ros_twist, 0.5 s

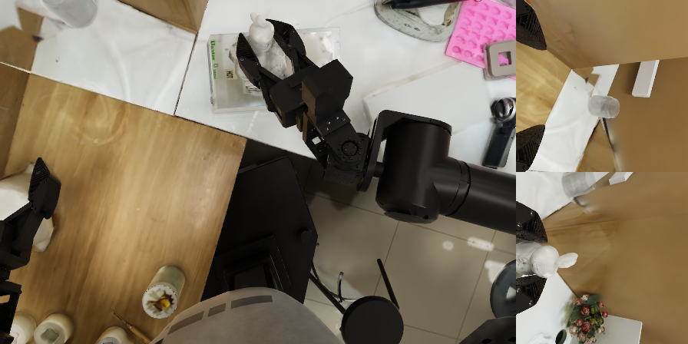R 438 -198 191, 91 14 -40, 16 -99 0, 40. L 372 220 211, 80 -13 -59, -16 -99 1, 92. Camera 277 -105 710, -10 -4 -99, -34 -94 7

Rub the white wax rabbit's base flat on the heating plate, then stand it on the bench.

right_twist: {linear: {x: 0.000, y: -0.002, z: -0.007}, angular: {x: 0.00, y: 0.00, z: 0.00}}
right_gripper: {position: 0.020}
left_twist: {linear: {x: 0.000, y: 0.000, z: 0.000}, angular: {x: 0.00, y: 0.00, z: 0.00}}
left_gripper: {position: 0.092}
